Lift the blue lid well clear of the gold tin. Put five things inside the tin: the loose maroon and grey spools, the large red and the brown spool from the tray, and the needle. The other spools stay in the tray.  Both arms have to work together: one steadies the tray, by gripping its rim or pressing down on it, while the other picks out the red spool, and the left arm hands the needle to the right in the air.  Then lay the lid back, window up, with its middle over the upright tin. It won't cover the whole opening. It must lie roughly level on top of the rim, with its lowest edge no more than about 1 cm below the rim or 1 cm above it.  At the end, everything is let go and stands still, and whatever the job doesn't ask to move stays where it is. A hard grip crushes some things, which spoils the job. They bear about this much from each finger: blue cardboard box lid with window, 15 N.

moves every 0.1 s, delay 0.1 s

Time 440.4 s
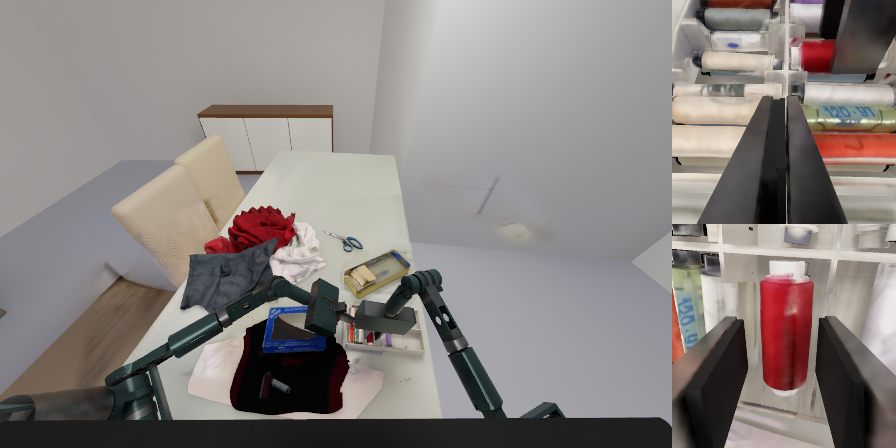C541 R527687330478598502598522497028e583644259 L513685341578562494493500400000e396635284 E500541

R499502500 L499502500
R500502500 L498502500
R500502500e507500502 L498502500
R500502500e507500503 L498503500
R500502500 L498503500
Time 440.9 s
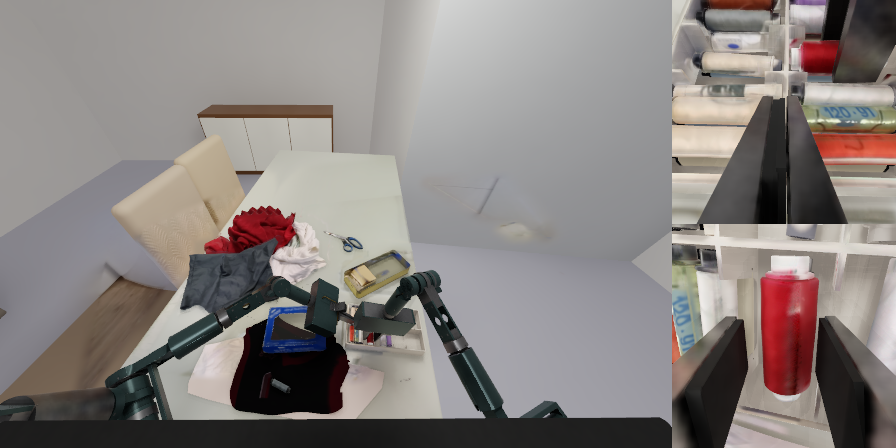C541 R527689330478598501597522497028e584644259 L513685341579562494493500400000e397635284 E500541

R500502500 L498503500
R499502500 L498503500
L498503500
L498502500
L498502499
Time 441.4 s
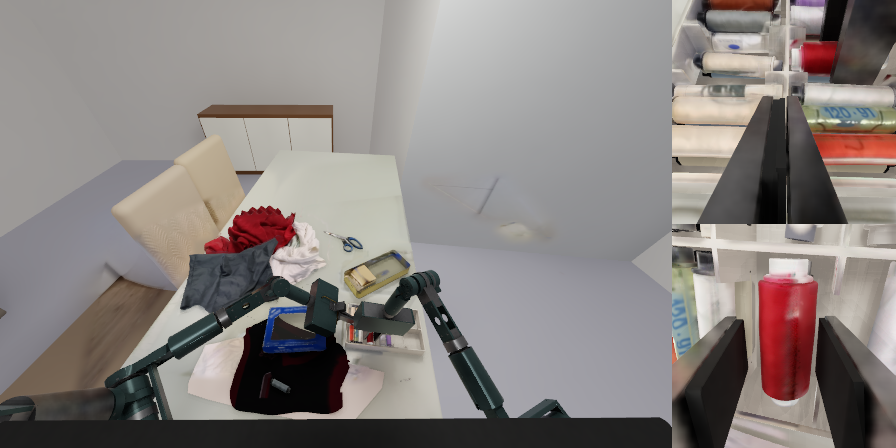C541 R526689331478598502597522497028e585644260 L513685341579561494493500400000e397635284 E500541

L498502500
L499502500
L499502500
L499502499
L499502499
L499502500
L498502500
L498502500
L499502500
L499502499
L498502499
R500500500500500500486 L498502500
R500500500500500500486 L499502500
R500500500500500500494 L499502500
R501500500500500500495 L499502500
R500500500500500500495 L499502500
